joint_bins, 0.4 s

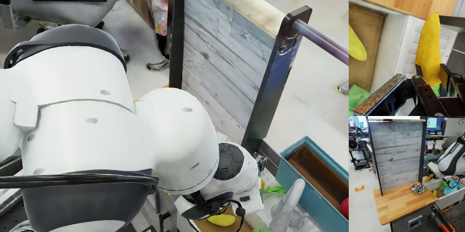R joints -28 65 14 -104 -17 194 63, 666 -106 52, 47 10 -88, 82 31 47, 26. Camera 260 -361 884, 33 52 -78, 84 -54 0

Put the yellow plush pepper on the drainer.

129 131 128 130 129 129 127 0
